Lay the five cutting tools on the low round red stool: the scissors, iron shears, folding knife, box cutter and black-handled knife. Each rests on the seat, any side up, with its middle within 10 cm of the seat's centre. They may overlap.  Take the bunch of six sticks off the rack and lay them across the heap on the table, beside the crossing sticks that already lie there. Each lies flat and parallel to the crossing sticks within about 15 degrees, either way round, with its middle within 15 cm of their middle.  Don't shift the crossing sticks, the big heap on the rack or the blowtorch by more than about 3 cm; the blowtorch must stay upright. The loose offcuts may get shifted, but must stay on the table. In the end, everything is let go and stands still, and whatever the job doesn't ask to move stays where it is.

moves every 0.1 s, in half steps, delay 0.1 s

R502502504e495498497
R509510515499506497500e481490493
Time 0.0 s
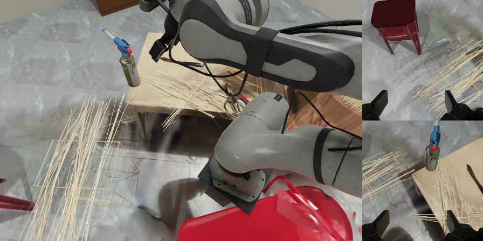C560 R485606376463588529561499579088e593560271 L375606232461587529561500579088e505561156

R520524532500512493500e459478483
R530536550500516488500e433466479
R541546562500518486500e414458478
R556556569498522485500e401454484
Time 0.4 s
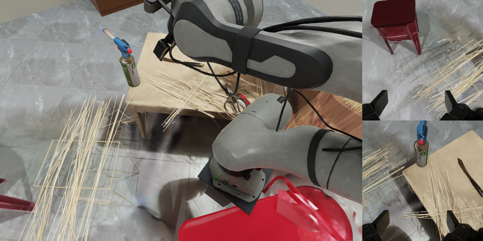C560 R490611383471590532568496573088e585556269 L375606232461587529561500579088e505561156

R570566573495524482500e390452494
R582576572492526483500e381450507
R596582569489528484500e377452526
R605588562488528485500e382454543
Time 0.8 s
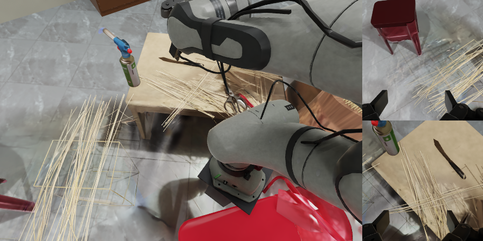C560 R506626397488594531580490560088e563546270 L375606232461587529561500579088e505561156

R613594550487528487500e392458562
R618600538485528490500e406462577
R619600521483528494500e421468590
R615598509482526495500e440474597
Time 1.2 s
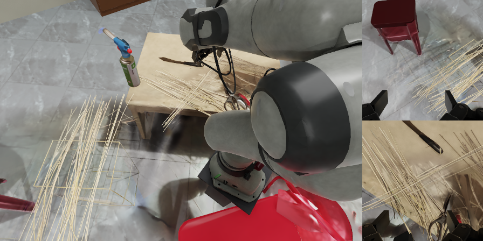C560 R531646406502598521590489542088e543538283 L375606232461587529561500579088e505561156

R607594499482524498500e460478600
R596588488485524502500e478484598
R583578482487522506500e492490587
R570568476488520507500e504494576
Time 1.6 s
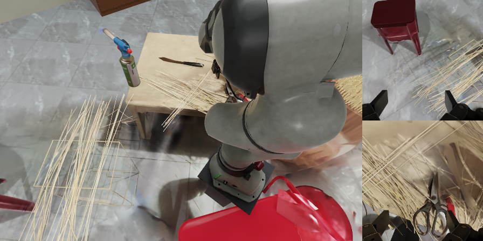C560 R553665404505600507596493526088e536534302 L375606232461587529561500579088e505561156

R554560478491516506500e513496565
R541548481494512506500e515498550
R527534484495510504500e512500536
R515518491496506502500e507500519
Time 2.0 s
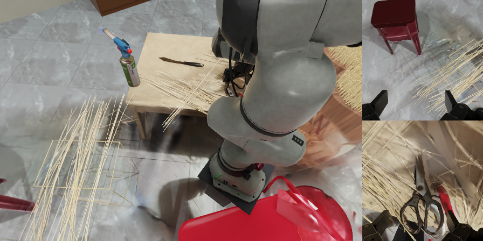C560 R564676399501600501599499515088e538533314 L375606232461587529561500579088e505561156

R504506498e503500507
hold
hold
hold
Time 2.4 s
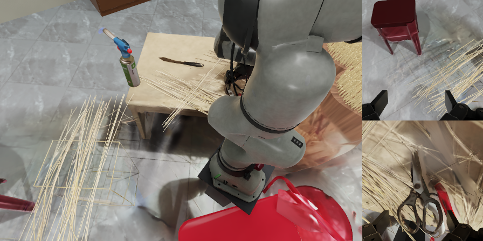C560 R565678398500600499599500513088e539533317 L375606232461587529561500579088e505561156

hold
R498508506500500500492
R498516511500498500492
R496538526502498501470
R495554535502498501476
R496564533500500500467
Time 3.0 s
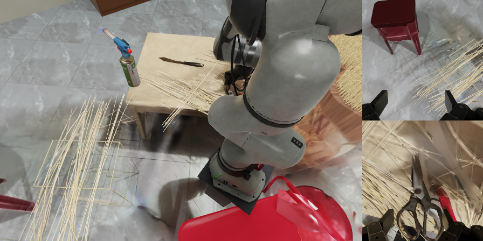C560 R564681400500600500599500514077e542533321 L375606232461587529561500579088e505561156

R497562527500500500477
R500548514501500498486
R501538506
R504524500
